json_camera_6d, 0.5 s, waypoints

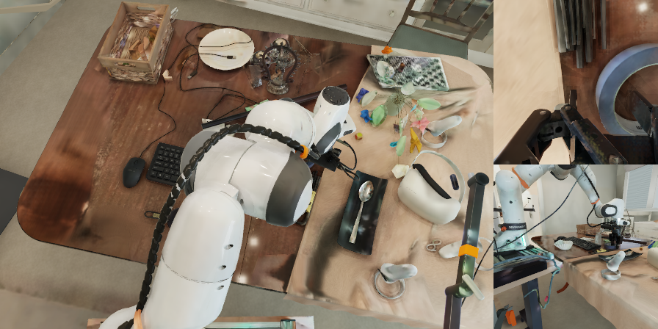R 227 -19 1179, 1 45 89, -89 -40 21, 60. Camera 1065, 0 -45 -89
{"arm": {"position": [0.227, -0.019, 1.179], "rotation": [-0.456, 0.795, -0.399, -0.890, -0.404, 0.212], "gripper": 0.060}}

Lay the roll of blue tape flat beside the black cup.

{"arm": {"position": [0.226, -0.018, 1.178], "rotation": [-0.444, 0.800, -0.405, -0.896, -0.395, 0.202], "gripper": 0.060}}
